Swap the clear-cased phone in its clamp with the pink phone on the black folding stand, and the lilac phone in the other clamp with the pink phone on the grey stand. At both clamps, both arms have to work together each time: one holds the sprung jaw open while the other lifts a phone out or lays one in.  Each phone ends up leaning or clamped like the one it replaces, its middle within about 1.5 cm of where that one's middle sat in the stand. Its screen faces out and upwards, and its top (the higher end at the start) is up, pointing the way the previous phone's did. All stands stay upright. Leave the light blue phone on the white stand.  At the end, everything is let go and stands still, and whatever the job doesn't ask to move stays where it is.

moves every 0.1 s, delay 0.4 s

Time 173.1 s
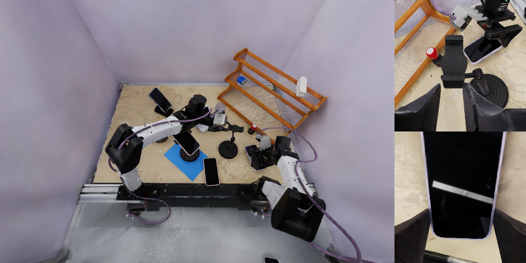C561 R585708317484591538596506527075 L540659345596526488481530407026

R499497503
hold
hold
hold
hold
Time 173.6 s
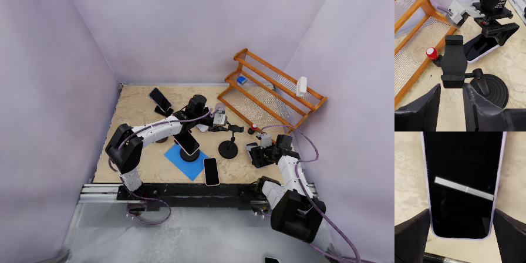C561 R586706320484589542596504528075 L540659344596526488481530407026

hold
R500503499
R500505499
R500510499
R500514499499500501490
R500515497
R499517494497500502490
R498515492497500502490
R498513492
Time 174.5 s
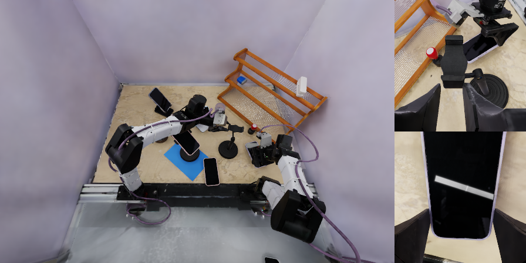C561 R586706321484589543596503529075 L540659344596526488481530407026

R498511492497501501515
R498511491497501501515
R499511490497501501514
R498512489496501501500
R498512488495501501500
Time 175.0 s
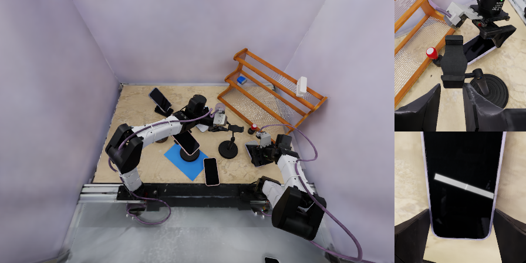C561 R586707322483588544595503530075 L540659344596526488481530407026

R499508490496501501500
R500505494497501500500
R501503496
R500502497
R501497496
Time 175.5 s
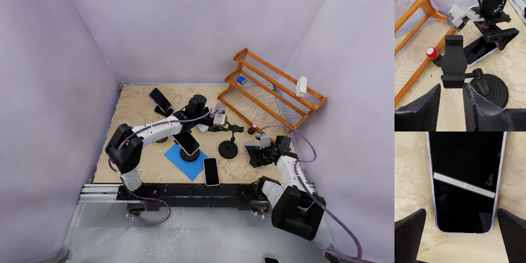C561 R585709321482588543595504530089 L540659344596526488481530407026

R502491496
R501477492
R502463489499502499500
R496449484499506496500
R490443476497511495500
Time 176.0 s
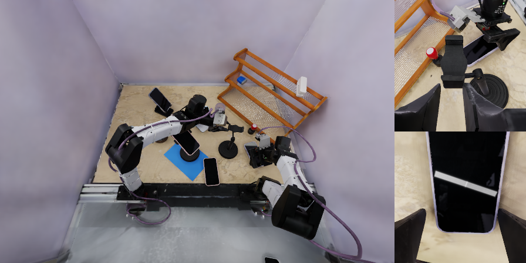C561 R585710320482589542595505530089 L540659344596526488481530407026

R477444468494517494500
R468447462492522495500
R465459464492523497500
R469470468493524498500
R474478474495526497500
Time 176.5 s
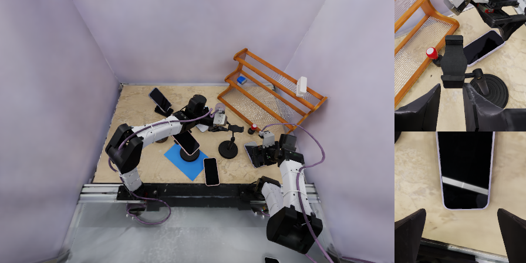C561 R584695318488588546597500526089 L540659344596526488481530407026

R487483485498524497500
R485487489500519496500
R482491490501515496500
R471491487502507496500
R473490491502505498500
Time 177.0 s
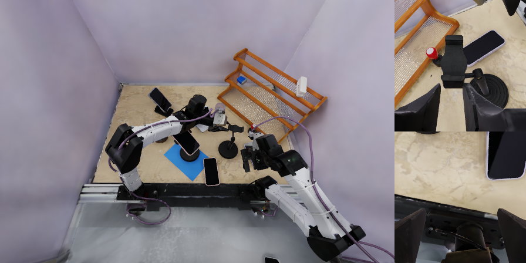C561 R566682306491591540597500523089 L540659344596526488481530407026

R473493496505510500500
R471496498507512502500
R463498497508510503500
R467497500508508503500
R463498505510509506500
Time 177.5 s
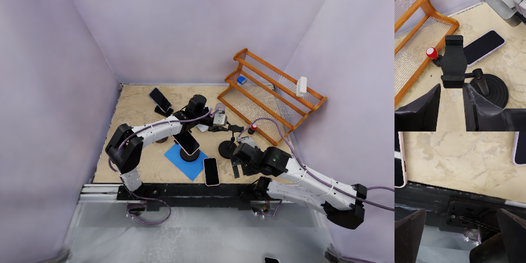C561 R555682299496594534598497519089 L540659344596526488481530407026

R458498507512509508500
R451499506513507510500
R457497507512506509500
R458499510512506509500
R460498512512505508500
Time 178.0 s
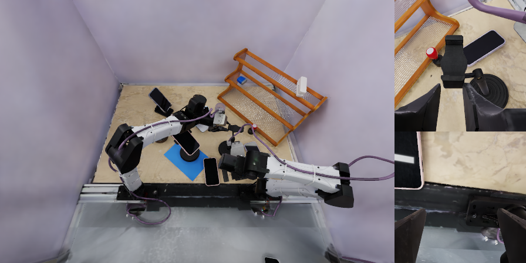C561 R544686295500593536599494516089 L540659344596526488481530407026

R460499512512503507500
R467497511511502506500
R474499511510502505500
R480499511509502505500
R483501511508502504500
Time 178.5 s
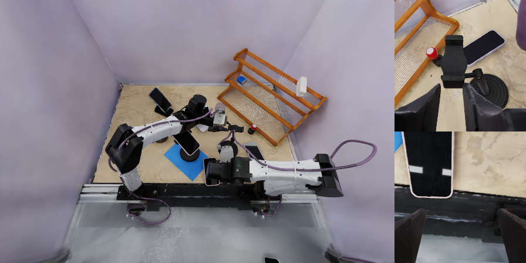C561 R532690295498591542599496514089 L540659344596526488481530407026

R486501510508501504500
R489501509508501503500
R493500508508501502500
R497503507507501500500
R500505507506501500500
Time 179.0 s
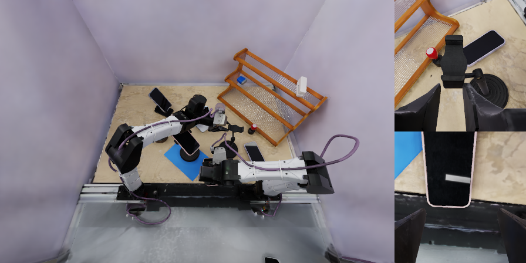C561 R525693296496589545599498513089 L540659344596526488481530407026

R500506507506502500500
R501504507506502500500
R500501507506502500500
R500498507506501500500
R501498507506501499500
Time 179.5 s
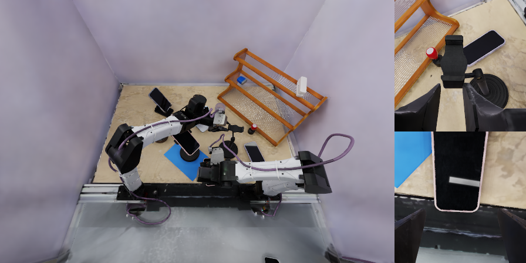C561 R523695296493589546599500513089 L540659344596526488481530407026

R502498507506501499500
R502498507506501499500
R502497506505501499500
R502498504504501499500
R502499503
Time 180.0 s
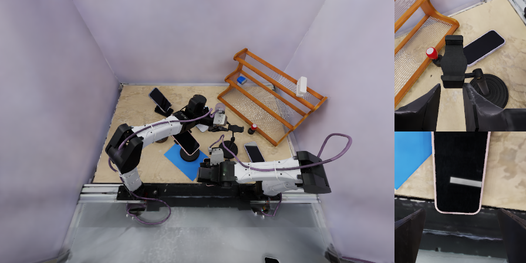C561 R522696296493588546599501513089 L540659344596526488481530407026

R502499501
hold
hold
hold
hold
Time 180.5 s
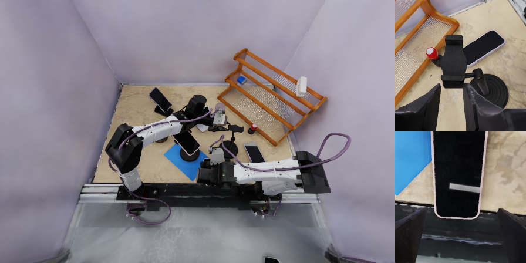C561 R522696298494586551599500512089 L540659344596526488481530407026

R499502499
R499505499
R497512499499501500500
R496516499
R496516499
R494515499499502503500
R492511499499502504500
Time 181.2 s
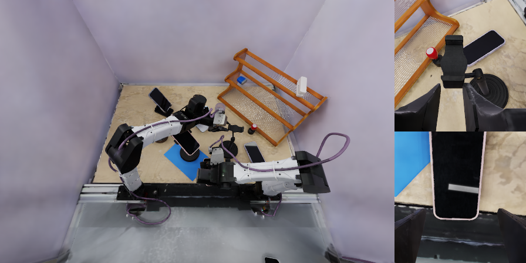C561 R523697298495586551599498512089 L540659344596526488481530407026

R492511499499502504500
R493511499499501503500
R494510499499501503500
R494510499499501503500
R494510499499501503500
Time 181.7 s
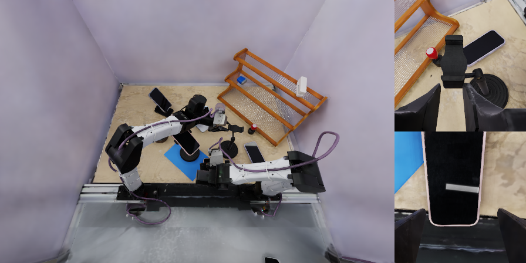C561 R523702298498586551599497510089 L540659344596526488481530407026

R494508499
R495505499
R495502499
R496502499
R496502499
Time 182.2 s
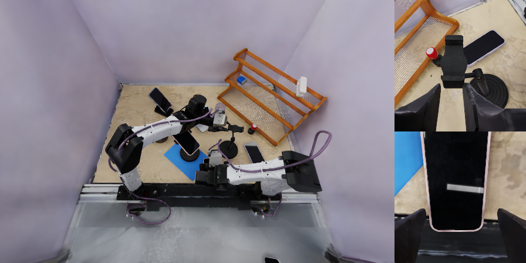C561 R522705298498586551600497509089 L540659344596526488481530407026

R497502499
R497501499
R498501498
R499500498
R499500498
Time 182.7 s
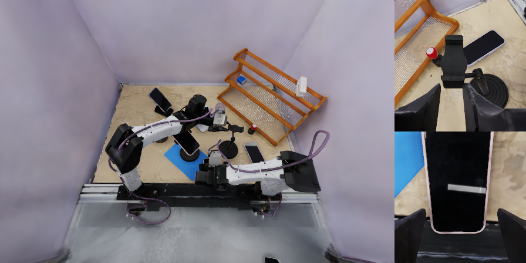C561 R521705298497586551600498509089 L540659344596526488481530407026

R500501498
hold
R500502498
R500503499
R499505499
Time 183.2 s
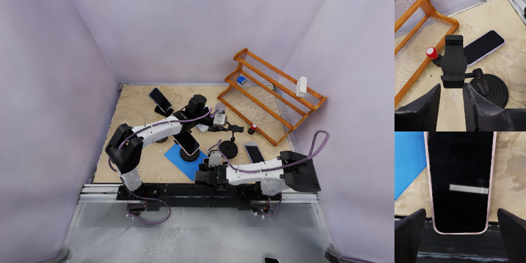C561 R521706298496586551600499509089 L540659344596526488481530407026

R498508499
R498508499
R499508499
R498506499501500500500
R498504499
R499503499
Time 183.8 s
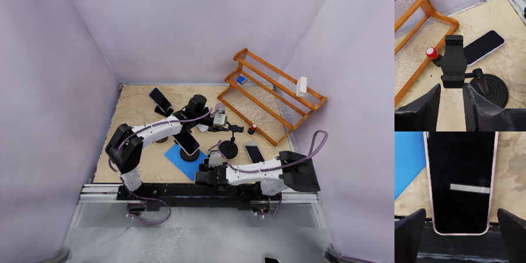C561 R521707298496586550600499509089 L540659344596526488481530407026

hold
hold
hold
hold
R500502501
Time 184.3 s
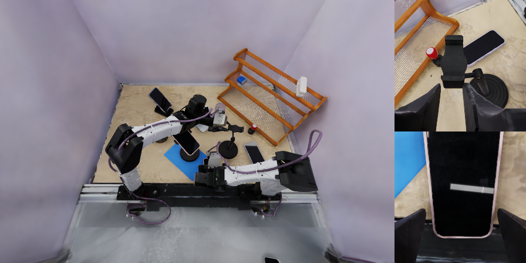C561 R520709297496586550600500509089 L540659344596526488481530407026

R500503501
R500503502501500499460
R500501502501500500460
R500500502501500500460
R500500502501500500460
R500500502501500500460
R500500502501500500460
hold
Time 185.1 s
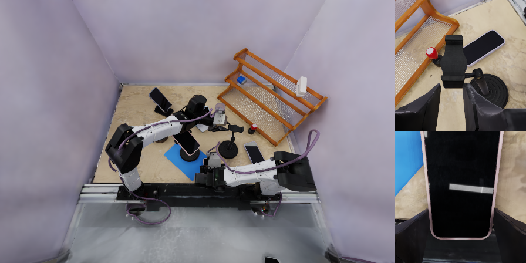C561 R521710297496586550600499509075 L540659344596526488481530407026

hold
R499496503
R498493504502500501490
R497482504
R496472504503500502490
R499457499503502503490
R500443494503504505490
R513431486503506503490
R529427481503509498490
R540426482501510498490
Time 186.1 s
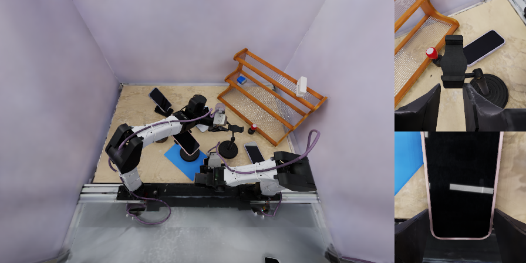C561 R521709297497586550600498509075 L540659344596526488480530407026

R544426485500511499490
R536426492497511507490
R527425494494511513490
R528428500490509515490
R533431503487508515490
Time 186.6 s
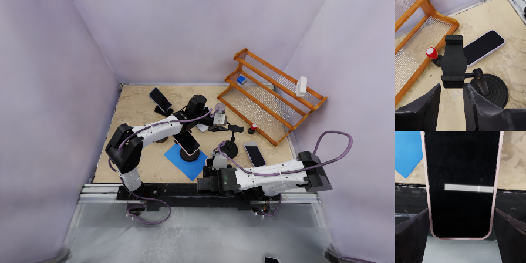C561 R523687289495586550600504504075 L540659344596526488480530407026

R538436510486507514490
R540439515487506514490
R538443522491507515490
R533445528495508516490
R527454529503507512490
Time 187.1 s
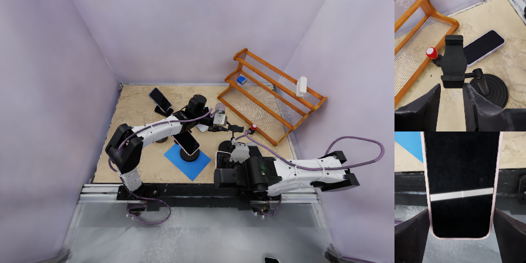C561 R532659290482588544596525488075 L540659344596526488480530407026

R519461527509504508490
R511470519510500505490
R504475522516499502490
R501477529522501500490
R495485533526498498490
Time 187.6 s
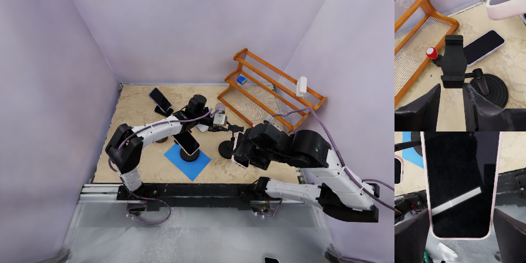C561 R545643304479586546586539466075 L540659344596526488480530407026

R492493536527497495490
R493503536525496493490
R493504534523496493490
R493501530520496496490
R493497526518496498490
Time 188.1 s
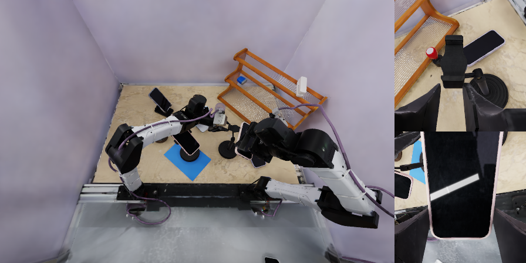C561 R547641312484578560588538473075 L540659344596526488480530407026

R493494522515496500490
R494493519513497501490
R495493516512498502490
R495492514511498502490
R496491513510499503490
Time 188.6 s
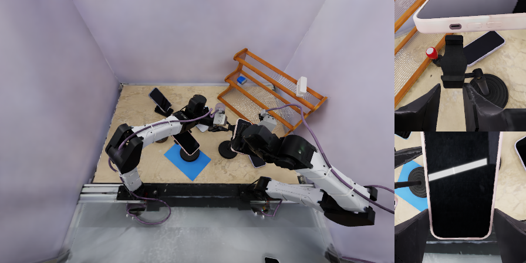C561 R547649319490571570594530483075 L540659344596526488480530407026

R497490512509499504490
R496491511508499504490
R497491510508500504490
R497488509507500504490
R497486509507501505490
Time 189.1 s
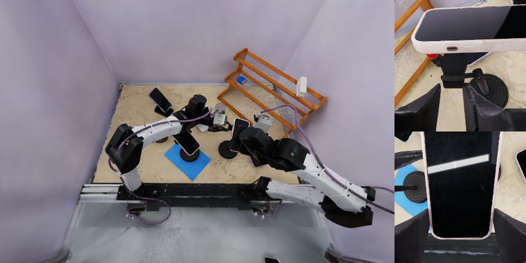C561 R546653322489568573595528488075 L540659344596526488480530407026

R497484508507501505490
R498484508507501505490
R498485507506501505490
R498485507506501505490
R499486507506501504490
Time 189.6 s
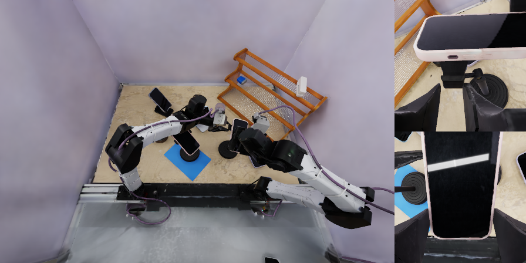C561 R545655323489567574596527489075 L540659344596526488480530407026

R499489505504501503490
R499492504503500502490
R499495502
R499496501
R499497499
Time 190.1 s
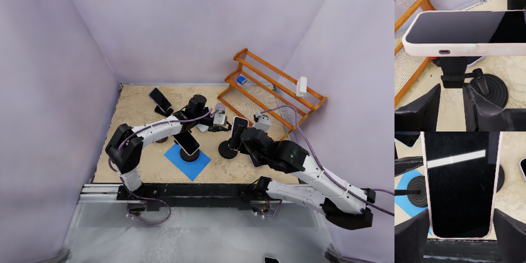C561 R545652324488564576595530490075 L540659344596526488480530407026

R499498499
R499498499
R499498499
R499498499
R499498499
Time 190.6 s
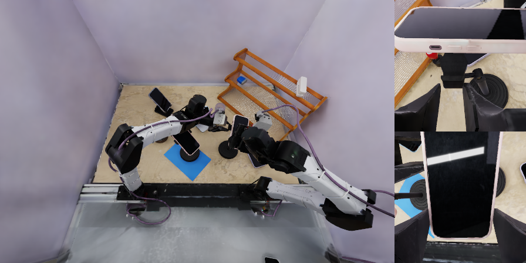C561 R545651325487562578594531490075 L540659344596526488480530407026

hold
hold
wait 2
R500502499
R496504500499500499490
R492507501
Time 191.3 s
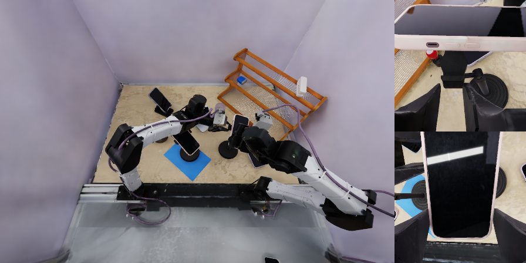C561 R545651325487561578594532491075 L540659344596526488480530407026

R485511506
R481512510501501499490
R481513512
R487513514502501502490
R494513515502501504490
R500512514502500505490
R500510512502499504490
R498510508501496504490
R497511507500495504490
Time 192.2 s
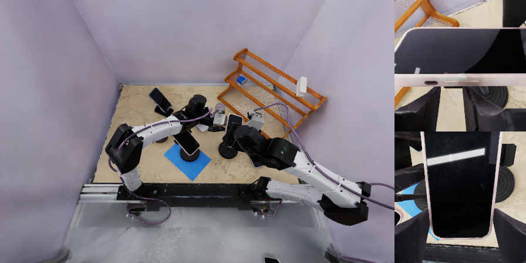C561 R539654328486561578594532491075 L540659344596526488480530407026

R498512506500495504490
R498512504500496504490
R496511502500495503490
R494510501499495502490
R494509501499496501490
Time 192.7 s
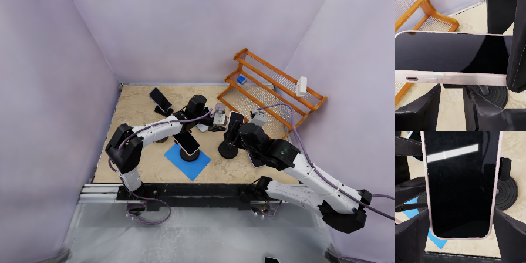C561 R542655332485558580592537491075 L540659344596526488480530407026

R494509501499497501490
R495509500
R495510500
R496509500
R498504500
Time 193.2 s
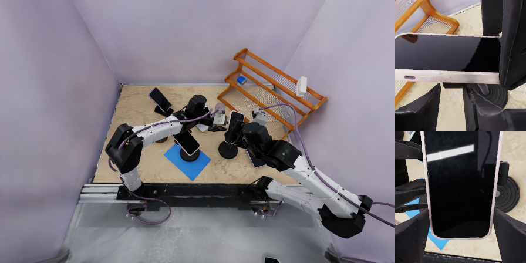C561 R542655333482557580592539493075 L540659344596526488480530407026

hold
hold
R500501503
R502501505
R504501504 L499500500
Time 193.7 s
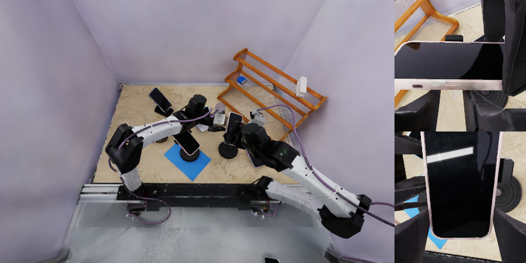C561 R541657333480558579592539494075 L540659344596526488480530407026

R505501503 L499500500
R506503500499501497490 L496500500
R507504499499502495490 L493500501
R507504499498503492490 L490500501
R508505500497503490490 L488500499
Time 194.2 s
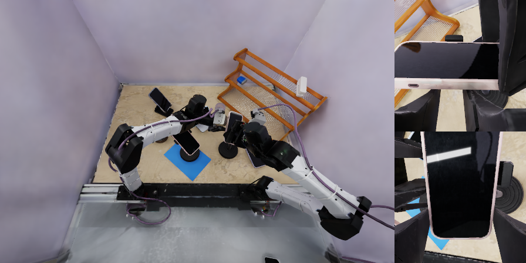C561 R541657334479557579591541495075 L540659345596526489481530407026

R509505500497505488490 L485500500
R510504500497506487490 L484500501
R512504500498506487490 L484500500
R514505499497507487490 L484499500
R516505498497507487490 L483499500
